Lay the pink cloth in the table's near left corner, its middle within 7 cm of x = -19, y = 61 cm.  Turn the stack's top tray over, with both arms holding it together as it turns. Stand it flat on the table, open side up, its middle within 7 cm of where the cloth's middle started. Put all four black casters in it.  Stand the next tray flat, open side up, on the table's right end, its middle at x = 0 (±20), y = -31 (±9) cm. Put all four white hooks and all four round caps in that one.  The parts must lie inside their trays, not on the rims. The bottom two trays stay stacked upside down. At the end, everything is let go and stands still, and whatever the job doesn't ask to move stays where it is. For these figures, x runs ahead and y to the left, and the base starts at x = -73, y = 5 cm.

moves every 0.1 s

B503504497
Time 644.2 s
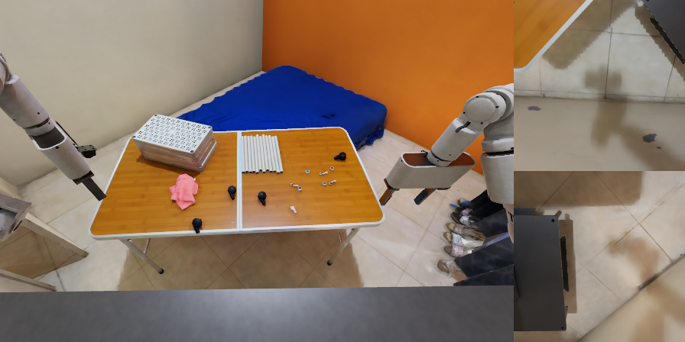C550 R603643343501600500600499501094e632604300 L389620341501600494575496434094e356583308 E500550

R500502498 L501498502 B507507496
R500502498 L501498502 B510510494
L501499502 B513513493
B514513493
B514514493
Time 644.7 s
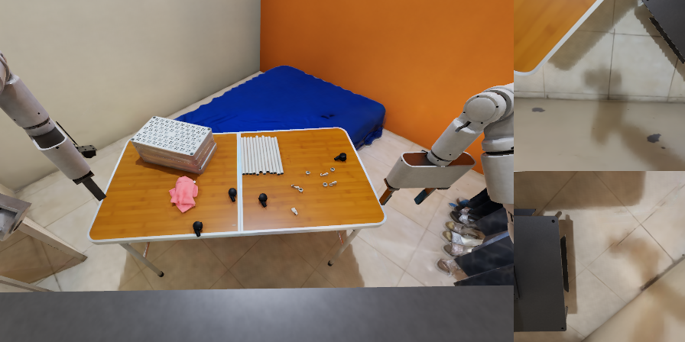C551 R606645338501600500600499502094e635605296 L392622335501600494576496435094e359585301 E500550

B514513493
B514514493
B514513492
B514514493
B514514493
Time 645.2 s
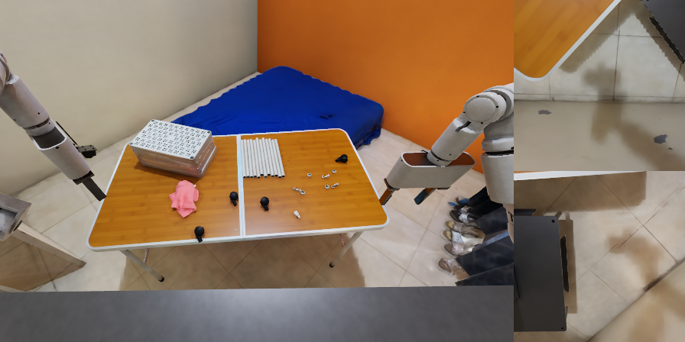C551 R602643336501600500600499500094e630604293 L388620336501600494575496434094e354584303 E500550

B514514492
B514513493
B514513492
B514513492
B514514493
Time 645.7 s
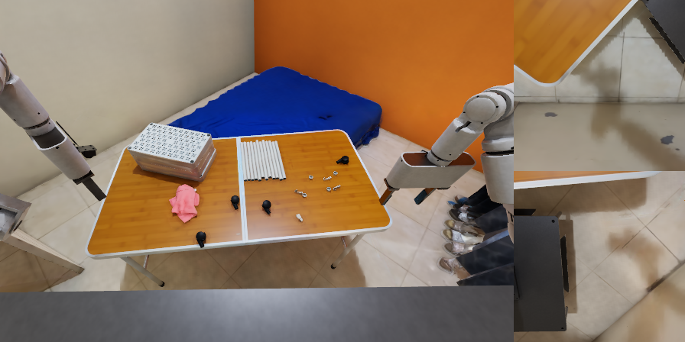C552 R606645336501600500600499501094e635606293 L392623333501600494575496435094e359586299 E500550

B514514493
B514514493
B514513493
B514513493
B514513492
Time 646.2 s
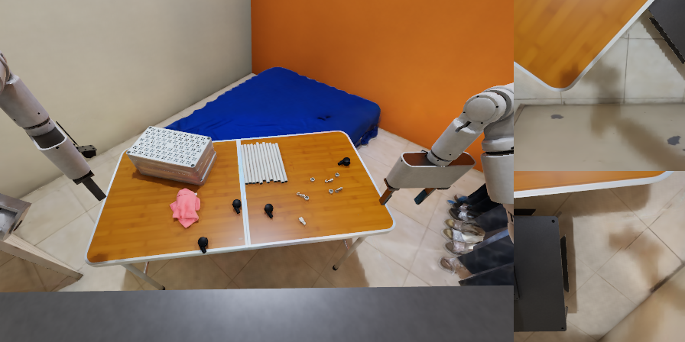C551 R606645337501600500600499501094e635606294 L392622336501600494575496434094e359586302 E500550

B514514492
B514514492
B514514492
B514514493
B514513493
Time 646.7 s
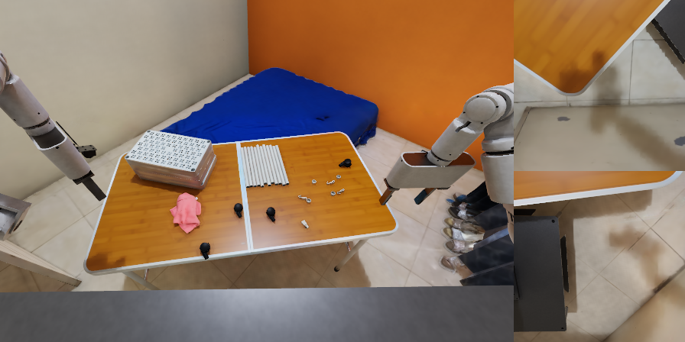C551 R609639335501600500600499501094e638600292 L395617333501600494575496434094e362580299 E500550

B514513493
B511510495
B507507497
B504504498
hold
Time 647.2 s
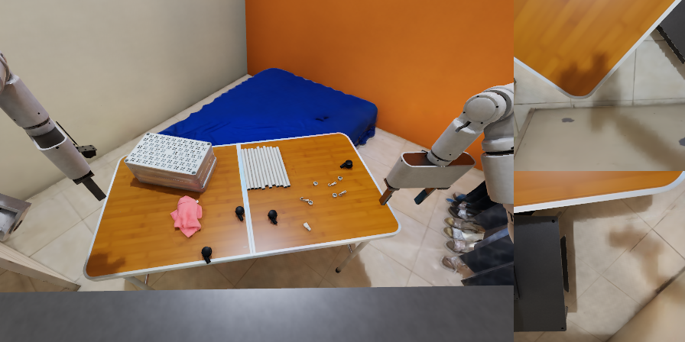C551 R605642340501600500600499501094e635603297 L392620337501600494576496435094e359583303 E500550

hold
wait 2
L503503501e501501500
L512512507499499498500e506504502
L524524514497497496500e511508503
L534537519496496495500e517512505
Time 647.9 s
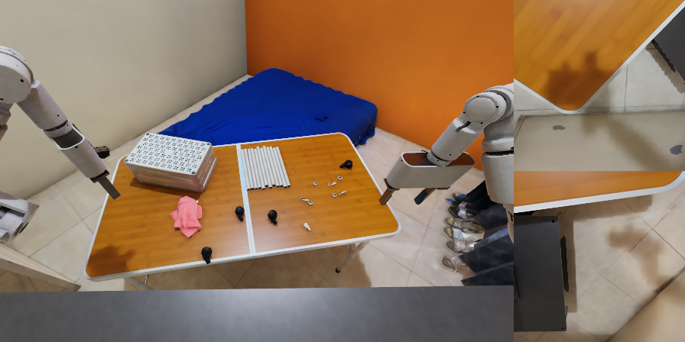C551 R605642340501600500600499501094e635603297 L399627342505600492578491437094e362585304 E500550

L539549522497495496500e522516505
L541559524498495497500e525518504
L541567524498495498500e528519504
L538572522500496500500e531519503
L533574519502498502500e531519501
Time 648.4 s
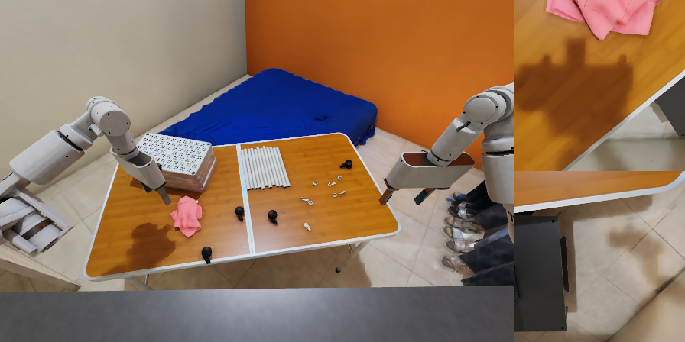C551 R605642340501600500600499501094e635603297 L419661355509599491582488445094e376595306 E500550

L527572516503500504500e531518500
L521566512504501505500e530516499
L516558509504503504500e526514498
L512547506504504504500e522511497
L508534504504503503500e516508498
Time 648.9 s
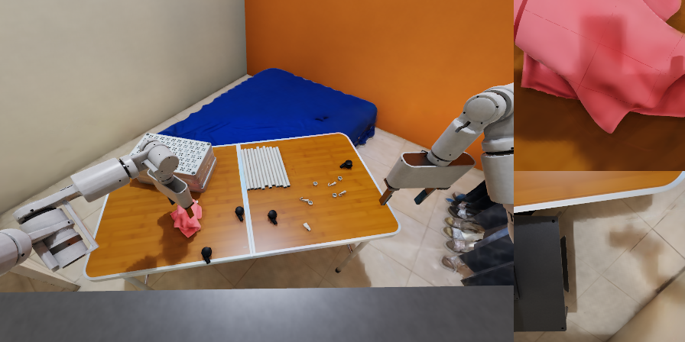C551 R605642340501600500600499501094e635603297 L428692361501600498581498441094e389602306 E500550

L505519502502502502500e509505498
L502507500e505501500
hold
hold
hold
hold
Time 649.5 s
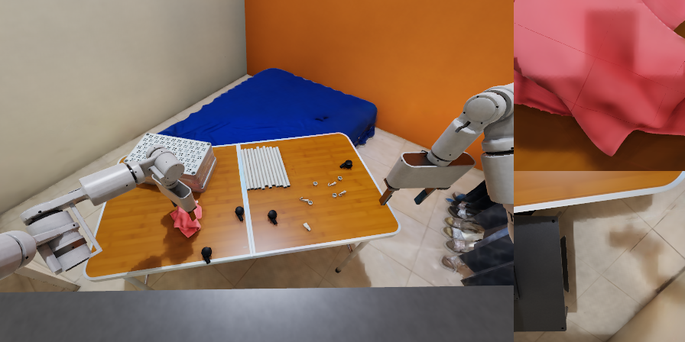C551 R605642340501600500600499501094e635603297 L428695361499600499580500440094e392603306 E500550

L499505501500500499481
L499511501500499499481
L499514501500499500489
L500514500e511511493
L501508499500500500460e508510493
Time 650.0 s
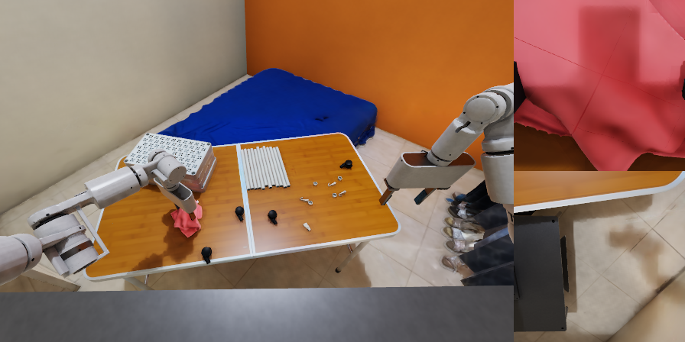C551 R605642340501600500600499501094e635603297 L428700362500600500580500441071e394605305 E500550

L501502498500500500460
L500500500500500500460
L500500500500500500460
L500500500500500500461
L500500500500500500474
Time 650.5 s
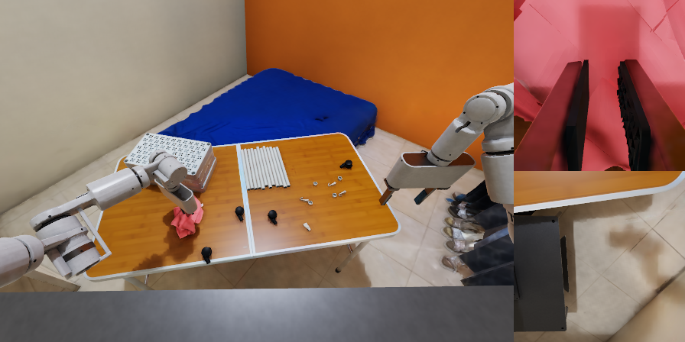C551 R605642340501600500600499501094e635603297 L429701362500600500580500440011e395606304 E500550

L500500500500500500487
L500500500500500500492
L500500500500500500492
L500500500500500500492
L500481500
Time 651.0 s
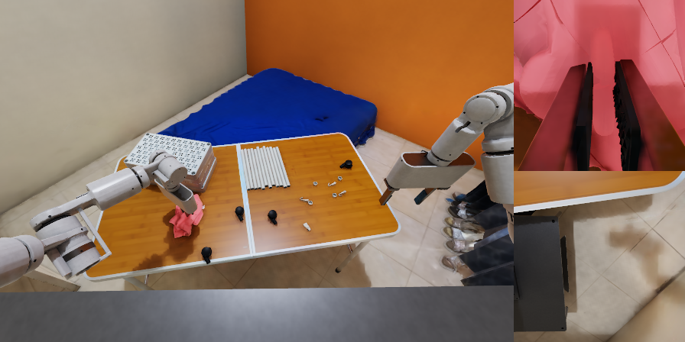C551 R606642340501600500600499501094e635603297 L429699361500600500580500440009e394606304 E500550

L500462500
L499453501
L499450501
L499470501
L499493500
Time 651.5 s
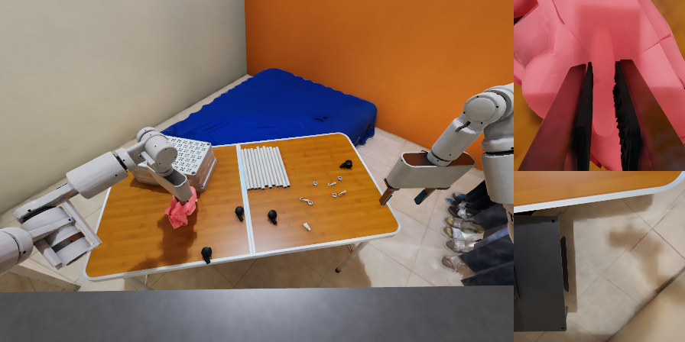C551 R605642340501600500600499501094e635603297 L429680362500600500580500440009e389602306 E500550

Le502504498
hold
hold
hold
hold
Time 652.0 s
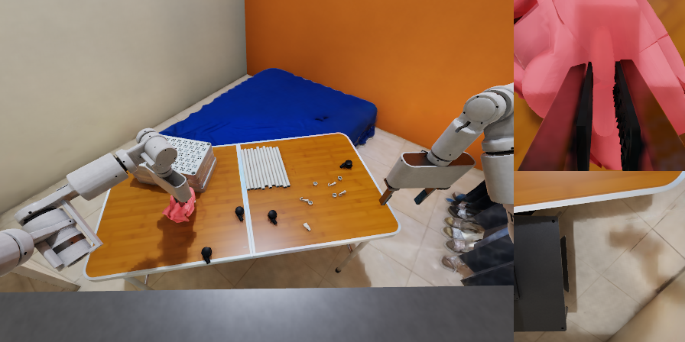C551 R605642340501600500600499501094e635603297 L428681361500600500580500441009e389602306 E500550

hold
hold
hold
hold
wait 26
L486505493498496499492e491504495
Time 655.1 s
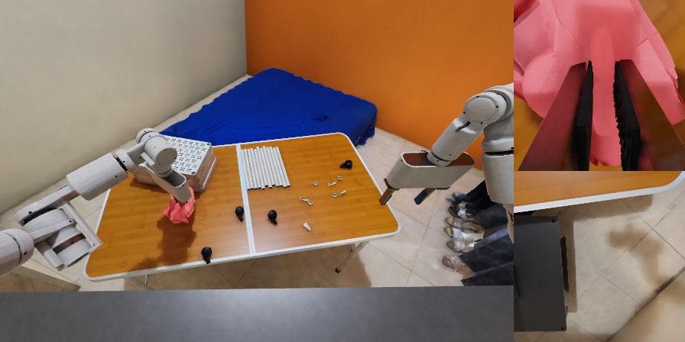C551 R606642340501600500600499501094e635603297 L428681361501600499581499441009e387603304 E500550

L452517476493487498492e468513483
L412526456487478498492e443519467
L387523443486472499492e430517454
L384511440489472501492e429509447
L400500447492477502492e441500452
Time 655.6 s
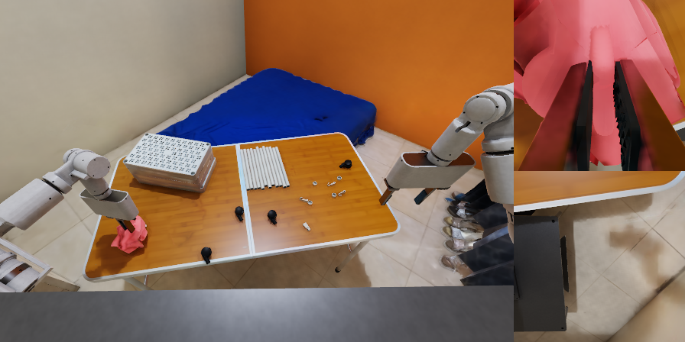C551 R605642340501600500600499501094e635603297 L379689335507598482598490481009e361610286 E500550

L436496465496486502492e463496468
L476497487499495501492e486498487
L496500497
hold
hold
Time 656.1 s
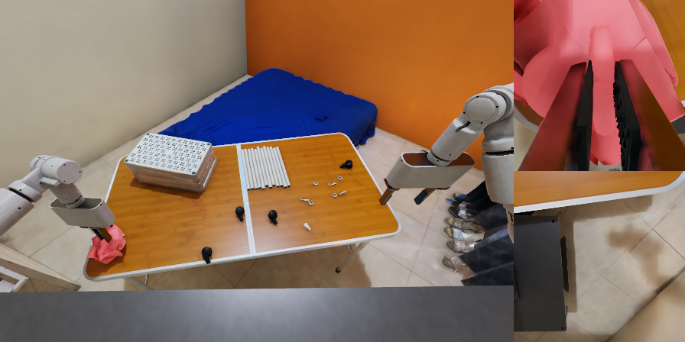C551 R605642340501600500600499501094e635603297 L368688329507598480599491489009e352609279 E500550

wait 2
L500505500
L500510501
L500512501
L500512500
L500513500
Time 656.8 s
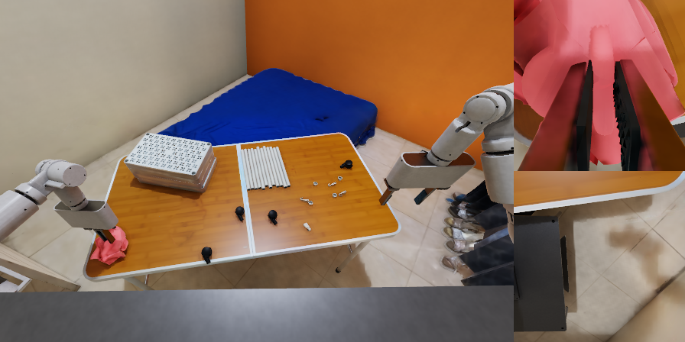C551 R605642340501600500600499501094e635603297 L369693330507598480599490490009e354610279 E500550

L500513500
L501507500500500501540
L500502500500500501540
L500500499500500500540
L500500499500500500540
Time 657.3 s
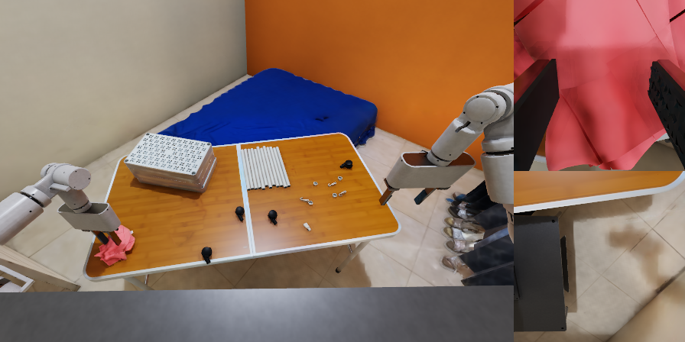C551 R605642340501600500600499501094e635603297 L369696329507598480599491489050e355611279 E500550

L500500500500500500527
L500500500499500500513
hold
hold
hold
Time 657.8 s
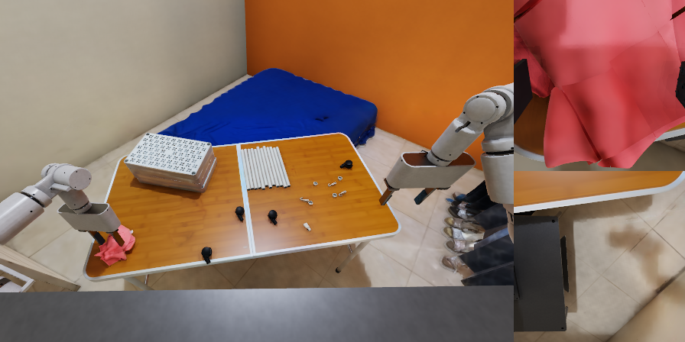C551 R605642340501600500600499501094e635603297 L368697329507598479599491490070e355611279 E500550

hold
L500496500
L500492500
L500478500
L500466500
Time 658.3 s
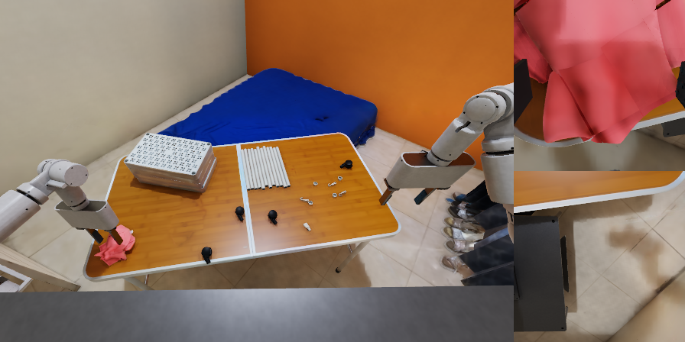C551 R605642340501600500600499501094e635603297 L369690329507598479599491489070e353610279 E500550

L510458502502498492500
L521454502504497484500
L524453501505496482500
L524454502504496482500
L524454502504496482500
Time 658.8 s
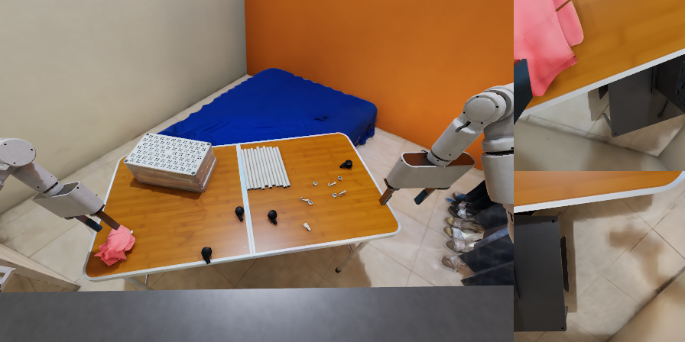C551 R605642340501600500600499501094e635603297 L380666330535593488593464493070e348606275 E500550

L525453502504496482500
L525453501504496482500
L524452502504496482500
L524452502504496482500
L524453502505496482500
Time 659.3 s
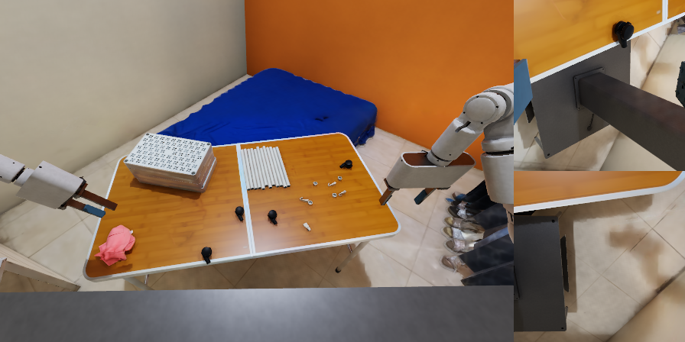C551 R606642340501600500600499501094e635603297 L393640332565576499576436496070e346606272 E500550

L514473501503498490500
L504493500
hold
hold
hold
R498501506501500506476 L500500500501499495500
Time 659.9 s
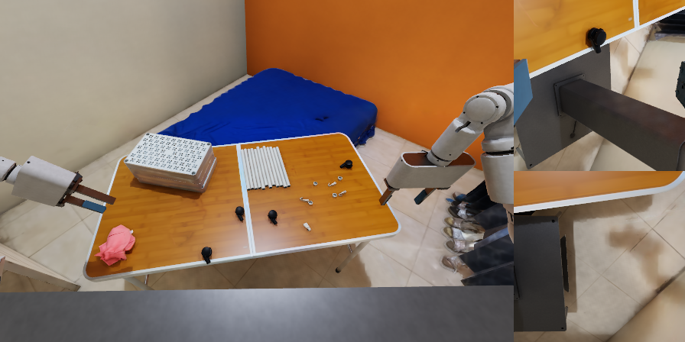C551 R605643340500600500600500502089e636603297 L395635332569572502572431495070e346607271 E500550

R496502512501500511476 L500500500502498489500
R497503512501501512486 L501500500502497488500
R496503512501501513500e518495492 L501499500503497488500
R495503512501500513500e518494491 L501499500503497488500
R497502512502500512500 L501499499502497488500
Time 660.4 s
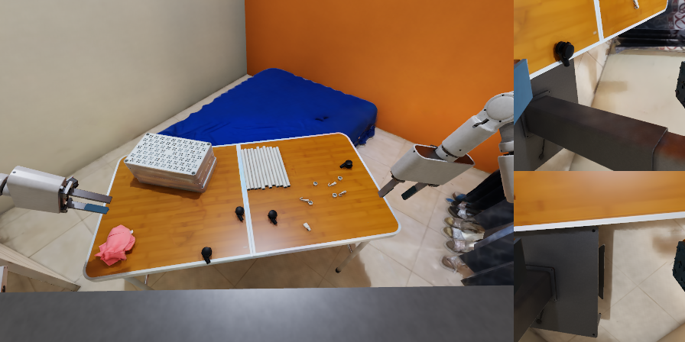C551 R603644347477597502597523502072e641603293 L396635332583555509556417495070e348612265 E500550

R496502513501500513500 L501499500502498488500
R496502513501500513500 L500499500503498488500
R495502512501501512500 L500499500503497488500
R495503512501501513500 L501499500502497488500
R495503513502500513500 L501499500503497488500
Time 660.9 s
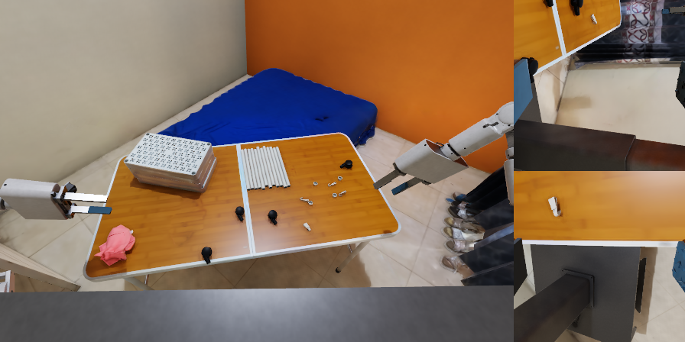C551 R600645353455589504589545503071e642605291 L396635332592535515536407492070e352616261 E500550

R496502512501500512500 L500499500503497489500
R496502512501501512500 L500499500502498489500
R496501511501501512500 L501498500502498489500
R496502509501500510500 L501499500502498490500
R497501508501500508500 L500499500502498492500
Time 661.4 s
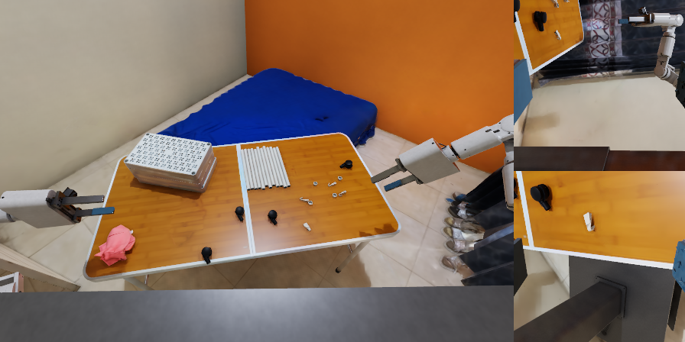C551 R599647359438578505578562503071e641606291 L396634332597516521518402488070e355619260 E500550

R497500508501500512500 L500498501503497489500
R497500508501500515500 L500498501503497486500
R497500505501501511500 L500499500502498489500
R497500505501501510500 L500499500486499493500
R498500505501500512500 L500499500472500493500
